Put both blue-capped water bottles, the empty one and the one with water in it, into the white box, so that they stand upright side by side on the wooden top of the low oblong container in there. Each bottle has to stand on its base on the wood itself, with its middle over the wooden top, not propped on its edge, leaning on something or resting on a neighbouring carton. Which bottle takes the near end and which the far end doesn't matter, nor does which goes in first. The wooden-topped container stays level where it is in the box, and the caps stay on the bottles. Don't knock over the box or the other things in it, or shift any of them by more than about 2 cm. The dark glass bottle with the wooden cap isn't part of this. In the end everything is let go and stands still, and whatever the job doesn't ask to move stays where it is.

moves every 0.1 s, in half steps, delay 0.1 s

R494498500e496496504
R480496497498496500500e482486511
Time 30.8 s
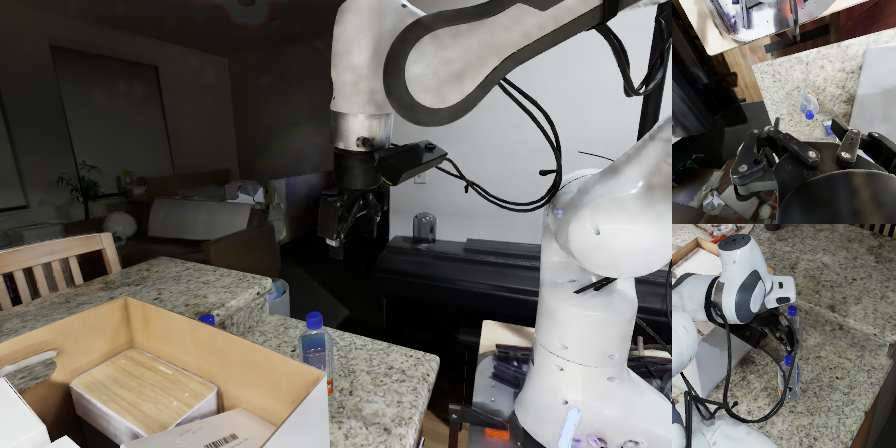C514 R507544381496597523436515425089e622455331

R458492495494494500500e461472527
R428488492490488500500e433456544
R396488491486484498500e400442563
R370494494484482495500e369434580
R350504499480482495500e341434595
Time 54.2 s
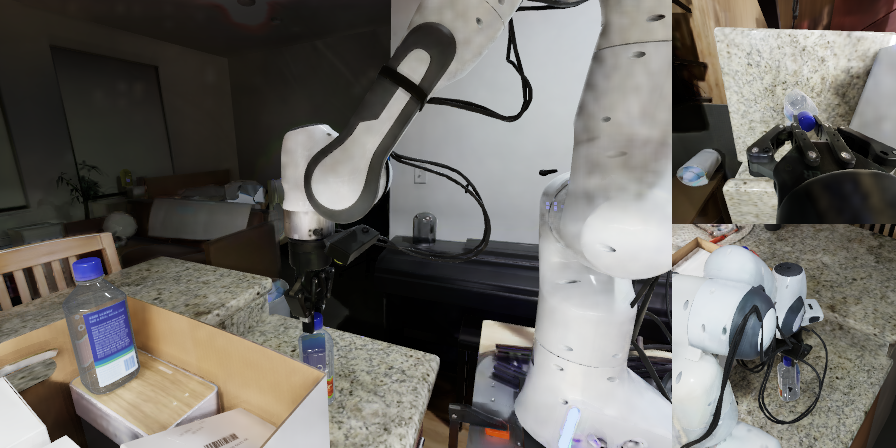C514 R488582387500600500456500410030e576443358

R502458502
R492420498
R484384491
R465354481
R449340470
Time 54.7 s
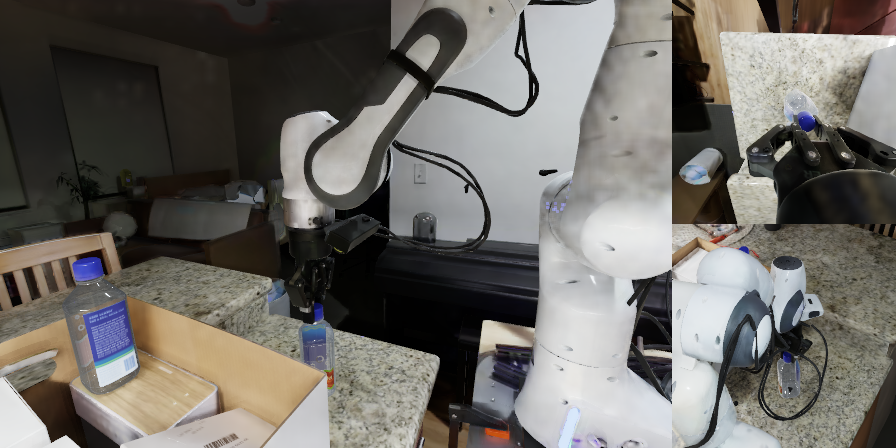C514 R488575387500600501456501410030e581443356

R435338462498502500490
R429344454
R426350450
R422354447494502498490
R420356447494504498490
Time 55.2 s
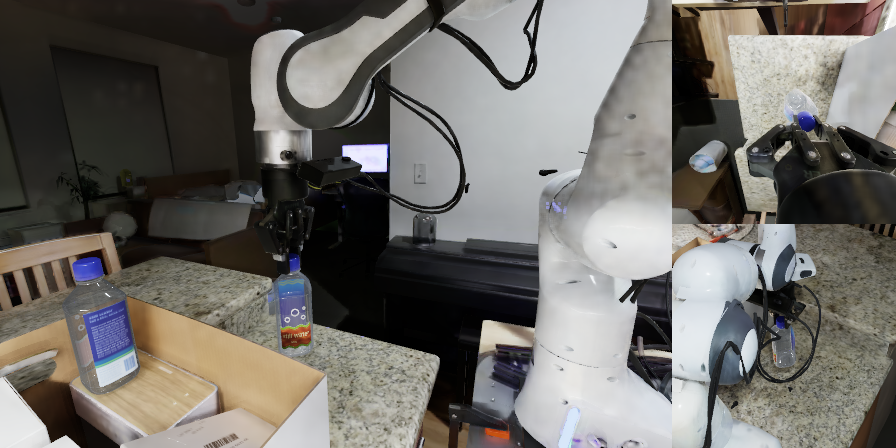C514 R478549382499600503455502411030e589443352

R420356445492504496490
R416360441492502496490
R410366435492502496490
R408392429492500496490
R410418425490500494490
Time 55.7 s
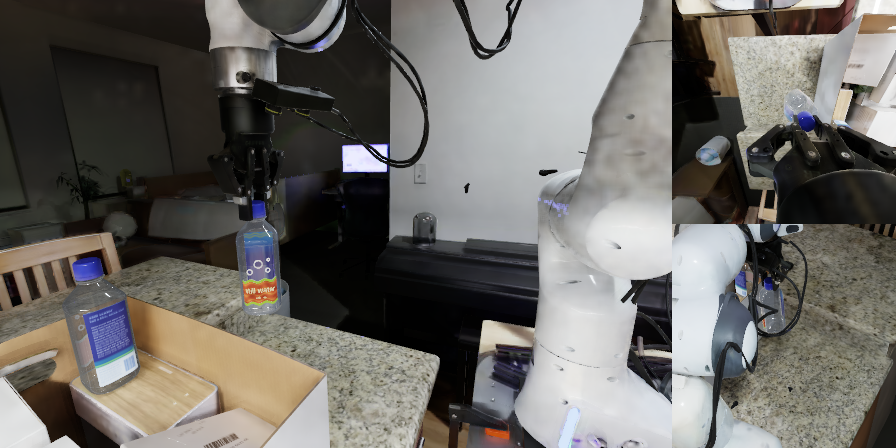C514 R467524373497600504452502412030e587443352

R414436425490500494490
R417456421492500492490
R417466417492500494490
R419472413494500494490
R423480415494500494490
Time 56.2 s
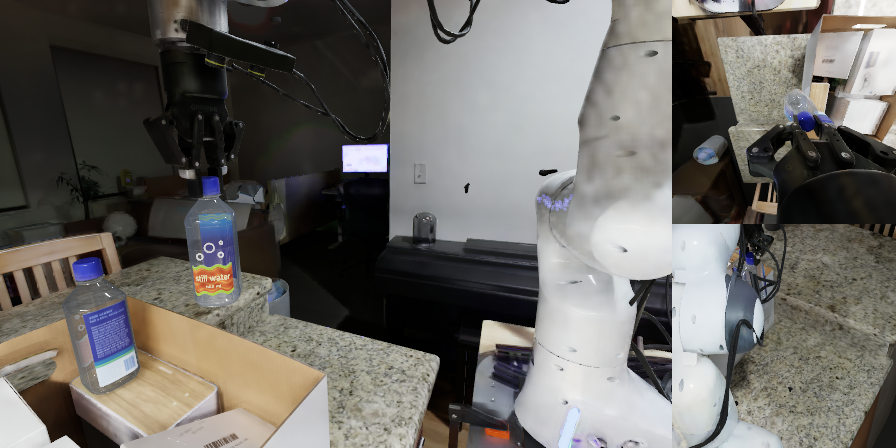C514 R455515360497600502451501413030e577443353

R431484422494500494490
R438486432494498494490
R448488444496498494490
R459488461496498494490
R465488467496498494490
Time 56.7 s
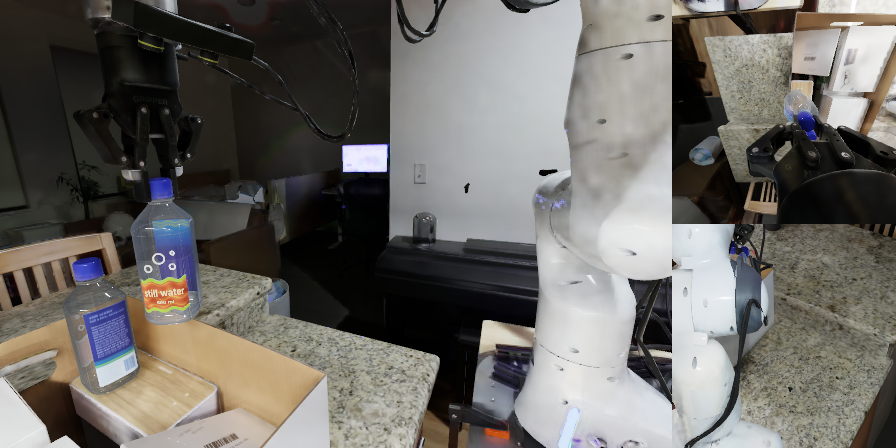C514 R446514348497600502450500413030e568445354

R469488469496498494490
R471488469496498494490
R473490469496498494490
R475490471496498494490
R475492471496498494490
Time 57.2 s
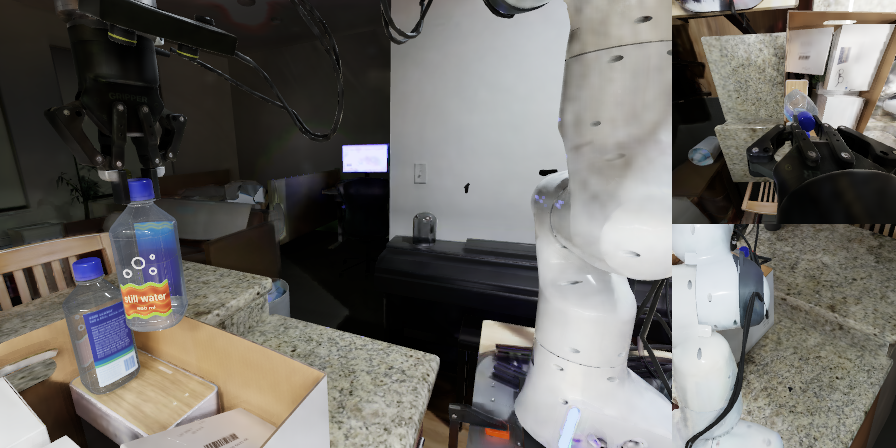C514 R442513344498600502450500413030e564446354

R475492471496498494490
R479492475496498496490
R483492479496498496490
R485490483496498496490
R486490488496498496490
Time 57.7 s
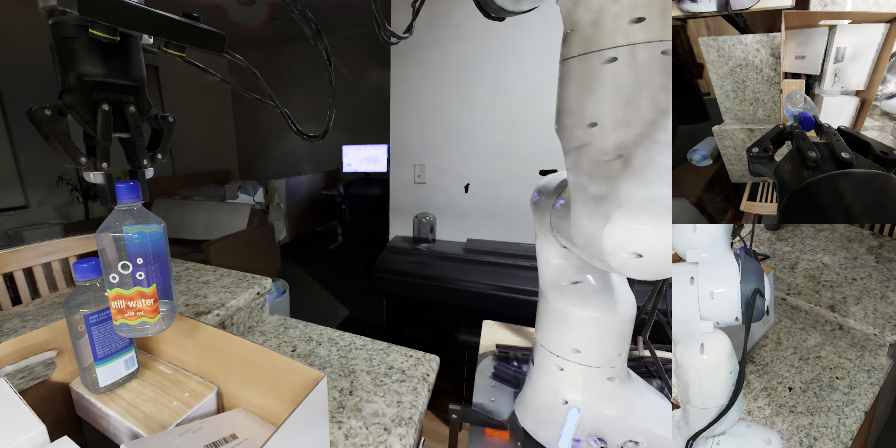C514 R440514342498600501450500414030e562446354

R486490488496498496490
R486492490
R488492492
R492492496
R496492500
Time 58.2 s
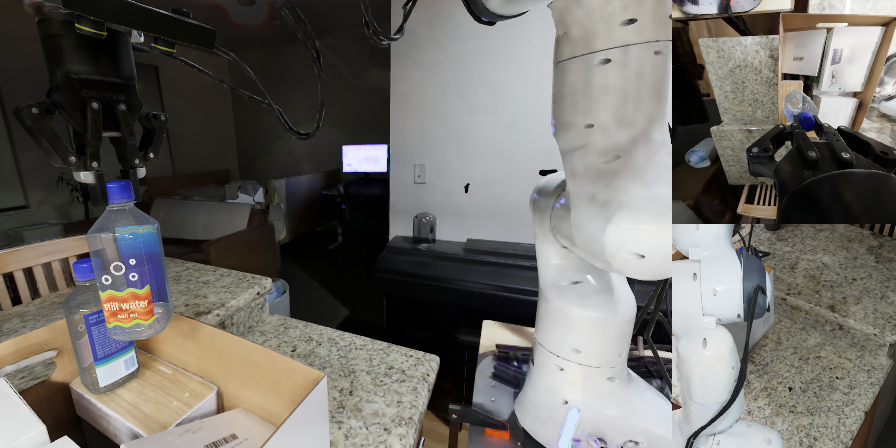C514 R439513340500600500451500413030e559447355

R500494500
R504496500
R504500498
R504502498
R504502498
R504524500
R504548500
R504572500
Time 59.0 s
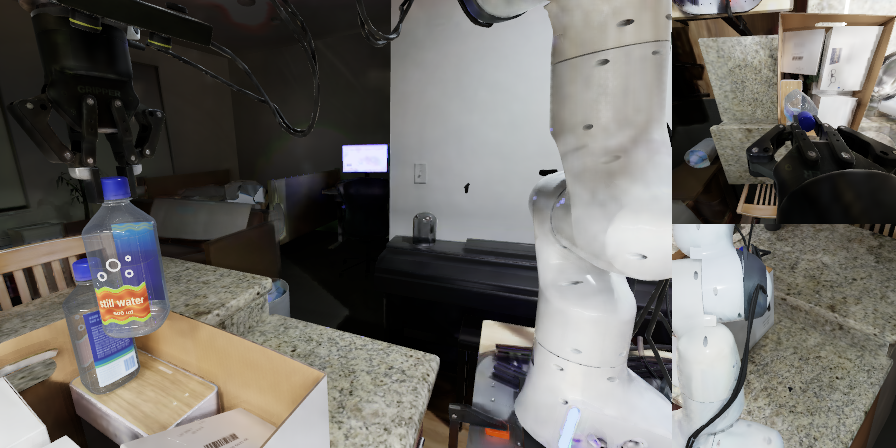C514 R439513340500600500450500413030e558448355

R498588498
R496594498
R496594498
R498586498
R498578500
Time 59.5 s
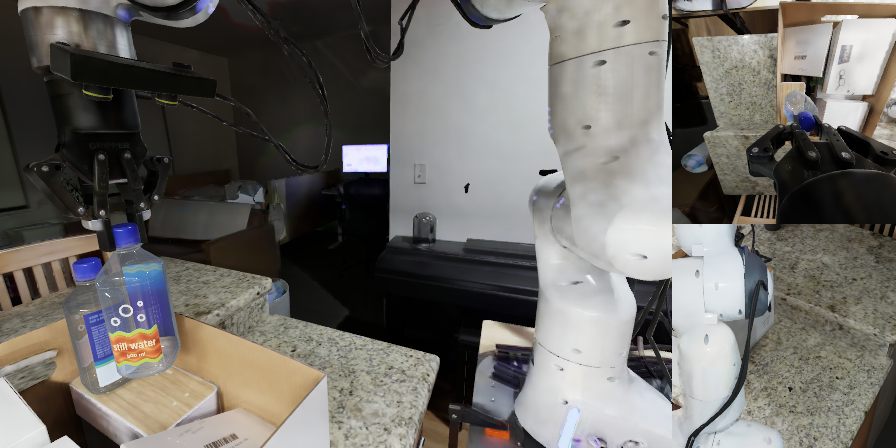C514 R439527340502600500451501413030e557448355

R500560500
R498548500
R498532500
R498522500
R498518500
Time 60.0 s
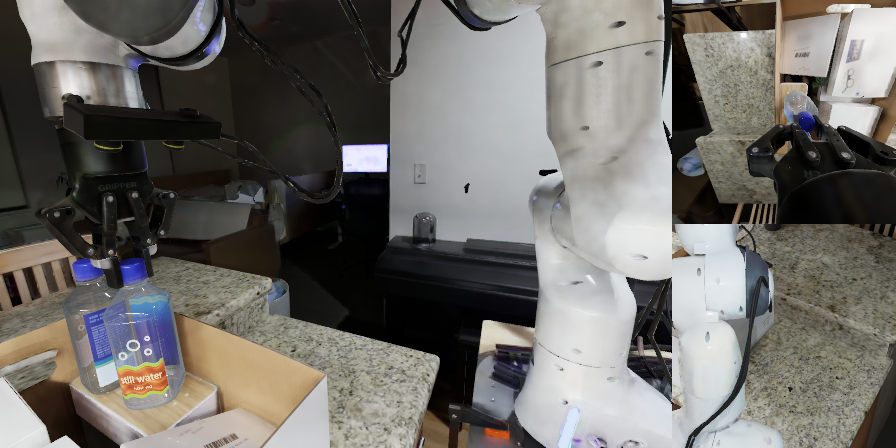C514 R439537340503600499451501413030e556448355

R496516500
R496516500
R496516500
R496514500
R496512502
